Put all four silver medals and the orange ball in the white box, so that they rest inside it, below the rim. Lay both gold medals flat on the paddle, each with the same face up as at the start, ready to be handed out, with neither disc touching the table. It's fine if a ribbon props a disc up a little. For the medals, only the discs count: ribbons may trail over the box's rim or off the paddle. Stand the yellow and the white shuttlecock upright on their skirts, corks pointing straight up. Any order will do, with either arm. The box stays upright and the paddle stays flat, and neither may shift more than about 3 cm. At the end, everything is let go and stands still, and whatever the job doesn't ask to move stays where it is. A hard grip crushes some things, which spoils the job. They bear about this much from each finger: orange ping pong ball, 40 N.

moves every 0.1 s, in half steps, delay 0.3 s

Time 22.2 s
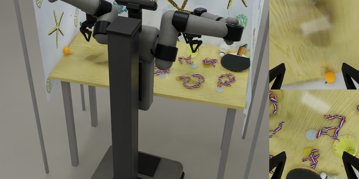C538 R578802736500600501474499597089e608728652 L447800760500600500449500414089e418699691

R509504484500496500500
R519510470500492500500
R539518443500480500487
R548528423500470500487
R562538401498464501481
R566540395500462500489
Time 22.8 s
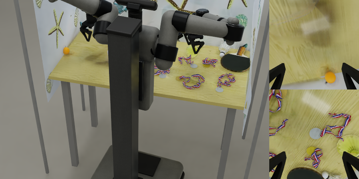C538 R580803732501600501469500595086e607726648 L447800760500600500449500414089e418699691

R570542389498462501483
R573542390497464499490
R573544392497464499494
R565546393498464501500
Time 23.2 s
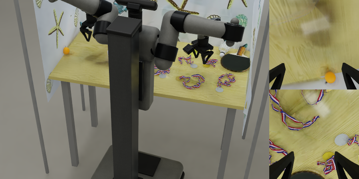C538 R591810713500600501443499582061e604719635 L447800760500600500449500414089e418699691

R557542405498470501500
R544538418497476503500
R529530447499486503500
R520526463
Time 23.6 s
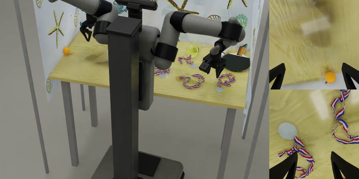C538 R605819693502600501423501564052e600714628 L447800760500600500449500414089e418699691

R506514483
R505506492
R504500499
hold
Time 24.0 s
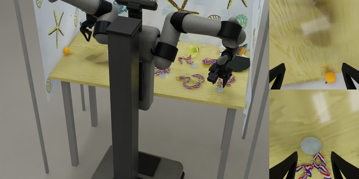C538 R610825683501600500417501556052e599714627 L447800760500600500449500414089e418699691

hold
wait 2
R502504499
R502510499
R502514499
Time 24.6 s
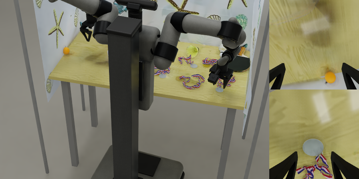C538 R610825683501600500418501557052e599714627 L447800760500600500449500414089e418699691

R501514502
R499514503
R501514502
R497512503
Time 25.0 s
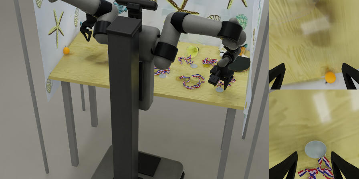C538 R611827682501600500418501557052e599715628 L447800760500600500449500414089e418699691

R499510503
R497508503
R498506501
R496506501
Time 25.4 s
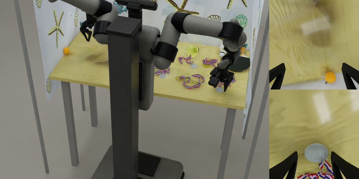C538 R611829683501600500418501557052e600716629 L447800760500600500449500414089e418699691

R498508501
R499508503
R499508503
R500500500
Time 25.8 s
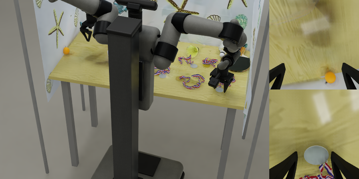C538 R611831682501600500418501557052e601717629 L447800760500600500449500414089e418699691

hold
hold
hold
R500500500500500500472
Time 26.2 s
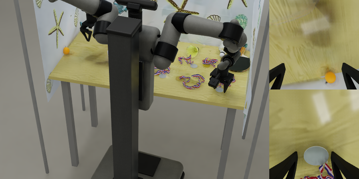C538 R611831683501600500418501557052e601717629 L447800760500600500449500414089e418699691

R500498500500500500472
R500498500500500500485
R500498500500500500488
R500498500500500500488
R500498500500500500488
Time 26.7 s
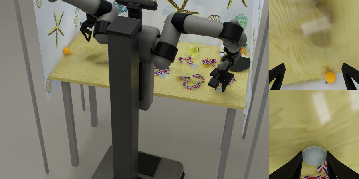C538 R611831683501600500418500557037e601717629 L447800760500600500449500414089e418699691

R494478502
R489456506
R463430520
R436416534
R412414550502494499490
R406420552501492497490
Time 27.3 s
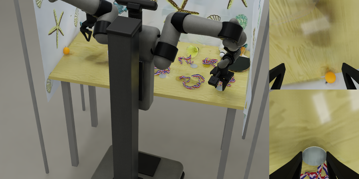C538 R610827682501600499419501558037e599715628 L447800760500600500449500414089e418699691

R394430554502488499490
R392438559502488499490
R387448563502488499490
R380454563502488499490
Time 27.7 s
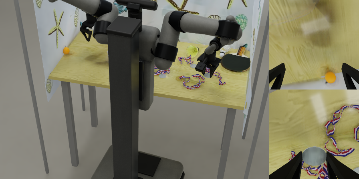C538 R592812691500600499417501556037e596711625 L447800760500600500449500414089e418699691

R378460562503488501490
R376464563503486501490
R373474561503484501490
R366480560501484502490e515536627
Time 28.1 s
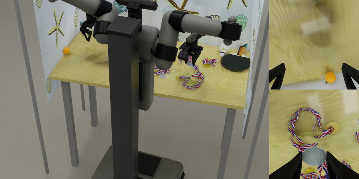C538 R571803702501600499414501551037e600715631 L447800760500600500449500414089e418699691

R366490558501484502490e499532643
R377494564503486497490
R377508560502486499490
R374524553500486500490
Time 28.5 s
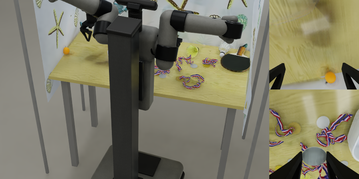C538 R546800714500600500410500544037e605725652 L447800760500600500449500414089e418699691

R387554546498488501490e435538630
R394572541498488501490e427536614
R423578535503492501490
R439578527503496503490
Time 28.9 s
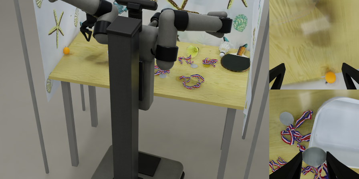C538 R523804727501600500408501538037e600735679 L447800760500600500449500414089e418699691

R469576503499498503514
R482558502499500503513
R490524502501500502510
R492506503
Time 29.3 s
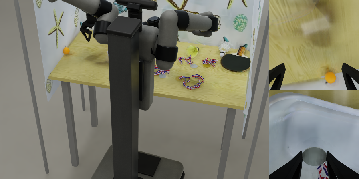C538 R510821733501600500406501535038e589743694 L447800760500600500449500414089e418699691

R494496500
R494496500
R494496500
R494496500
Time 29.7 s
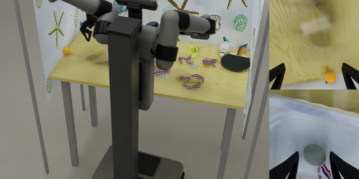C538 R509827733501600500406501535048e588747696 L447800760500600500449500414089e418699691

R496496500
R498498501
hold
R501476502
R501454504
R516422515500504500500
R536404527499508498500
R565414549500518496505
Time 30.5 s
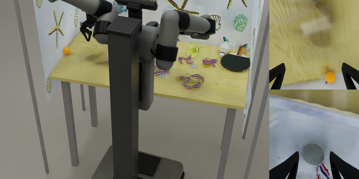C538 R508825733500600500406500535048e588746696 L447800760500600500449500414089e418699691

R583430563499526496505e519436472
R597468573499532496506e515454477
R606494591500536496500
R595536578499532498500
